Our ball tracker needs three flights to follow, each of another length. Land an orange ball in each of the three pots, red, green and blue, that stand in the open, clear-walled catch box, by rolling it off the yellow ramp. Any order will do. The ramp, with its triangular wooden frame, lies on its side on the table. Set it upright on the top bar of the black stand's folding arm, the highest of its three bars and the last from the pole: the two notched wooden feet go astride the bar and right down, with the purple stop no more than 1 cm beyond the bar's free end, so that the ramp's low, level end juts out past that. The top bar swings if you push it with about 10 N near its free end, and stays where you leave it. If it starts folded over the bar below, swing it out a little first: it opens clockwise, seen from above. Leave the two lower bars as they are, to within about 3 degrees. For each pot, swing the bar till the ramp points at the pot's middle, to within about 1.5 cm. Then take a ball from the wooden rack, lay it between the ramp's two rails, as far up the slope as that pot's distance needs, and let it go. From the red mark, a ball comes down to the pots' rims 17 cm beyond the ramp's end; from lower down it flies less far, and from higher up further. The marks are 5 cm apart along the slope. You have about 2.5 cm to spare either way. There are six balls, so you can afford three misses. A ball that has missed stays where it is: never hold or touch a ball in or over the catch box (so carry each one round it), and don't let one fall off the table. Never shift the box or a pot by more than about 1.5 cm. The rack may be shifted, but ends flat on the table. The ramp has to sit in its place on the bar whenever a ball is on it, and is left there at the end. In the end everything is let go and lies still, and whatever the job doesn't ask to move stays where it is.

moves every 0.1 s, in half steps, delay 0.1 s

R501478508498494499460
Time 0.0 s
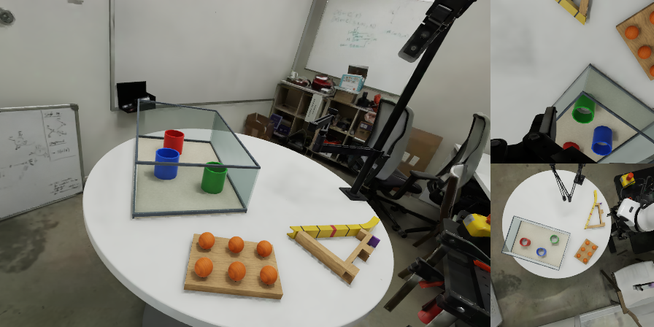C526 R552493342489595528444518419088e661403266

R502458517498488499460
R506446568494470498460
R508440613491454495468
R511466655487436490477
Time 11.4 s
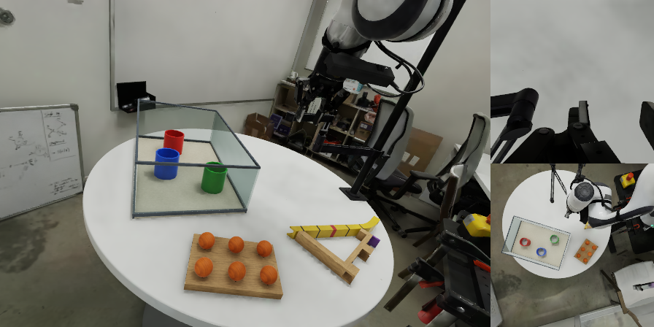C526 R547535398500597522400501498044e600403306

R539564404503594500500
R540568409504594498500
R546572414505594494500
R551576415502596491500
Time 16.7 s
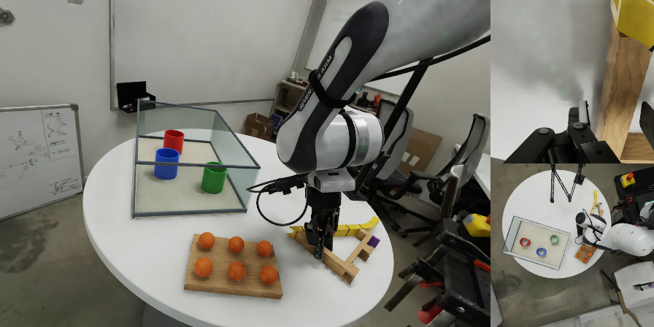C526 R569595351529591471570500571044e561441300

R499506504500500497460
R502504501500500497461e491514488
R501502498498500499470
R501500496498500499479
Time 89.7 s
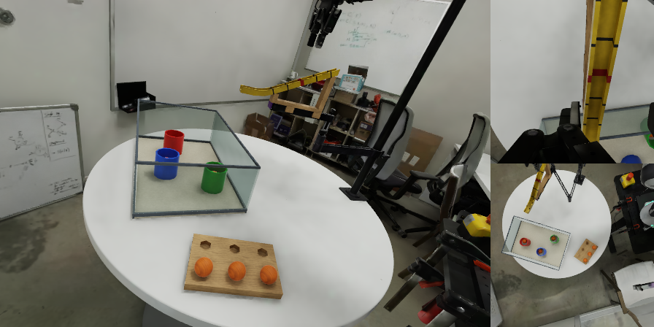C526 R550490458499600502519502402055e602429349

R508508506495502496500
R505506509
R501500508
R498496506
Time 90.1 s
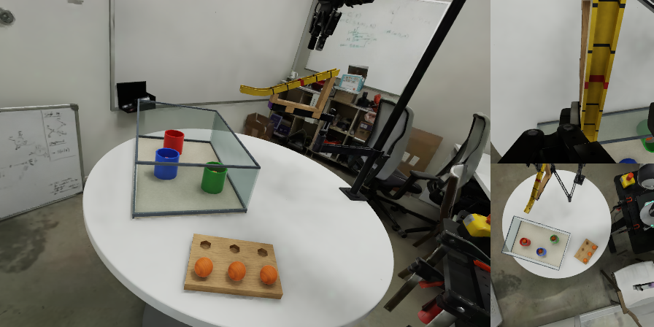C526 R551492458500600499518499402055e601431350

R498494503
R497494500
R500496497
hold
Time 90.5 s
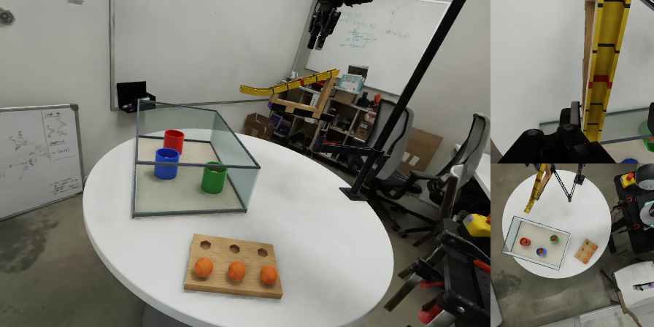C526 R551491459500600500518500402055e601432351

hold
hold
hold
hold
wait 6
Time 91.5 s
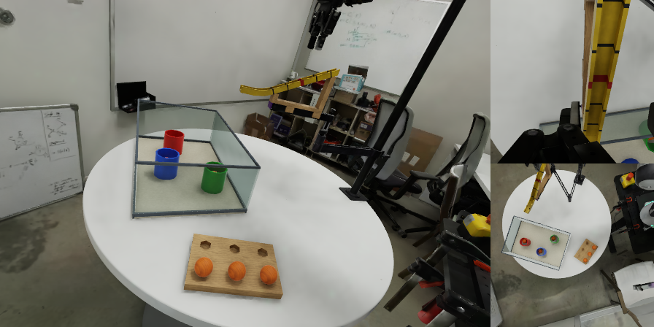C526 R551491459501600499518499402055e601432351

hold
hold
hold
hold
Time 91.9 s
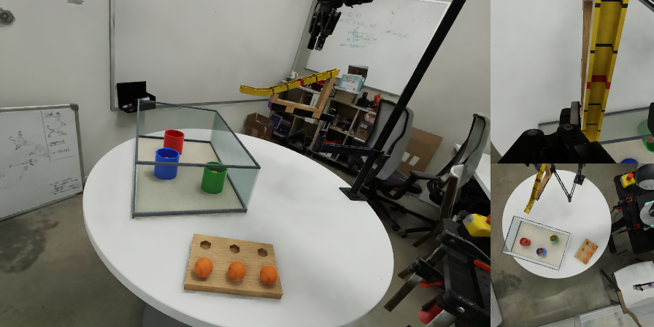C526 R551491458500600499518499402055e601432351

hold
hold
R499502504
R499502504
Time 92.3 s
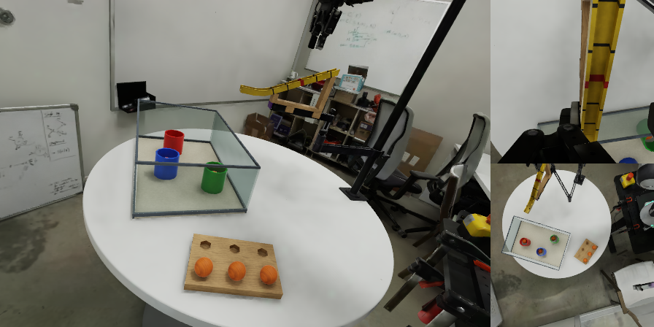C526 R551491458500600499518499402055e601431350

R499502504
R499502504
hold
hold
hold
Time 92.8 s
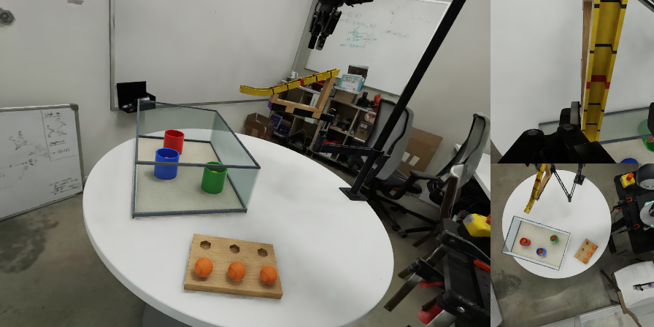C526 R551491459500600500518499402055e601431350

hold
hold
hold
hold
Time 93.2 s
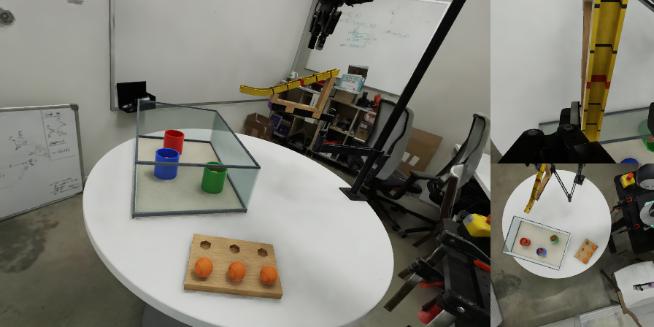C526 R551491459500600500518499402055e601431350

hold
hold
